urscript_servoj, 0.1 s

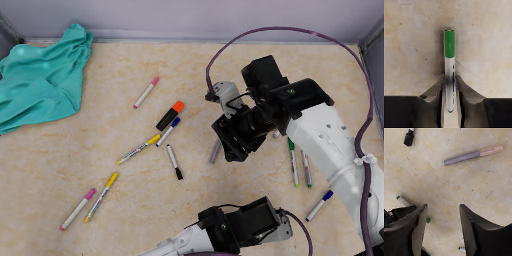R joints 22 112 99 -64 -23 -23, 349 -111 127, 3 45 -89, 73 -62 -29, 48. L joints -67 120 86 -34 5 12, 168 -112 20, 5 -38 -92, -99 -17 2, 12. Camera 163 -17 747, 36 1 -93, 1 -100 -1
servoj([0.3753, 1.9588, 1.7269, -1.1162, -0.4040, -0.4013]) # right
rq_move(115) # right
servoj([-1.1614, 2.1031, 1.5006, -0.5861, 0.0938, 0.2158]) # left
rq_move(220) # left

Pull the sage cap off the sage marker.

servoj([-1.1576, 2.0201, 1.5865, -0.7229, 0.0592, 0.2619]) # left
rq_move(255) # left
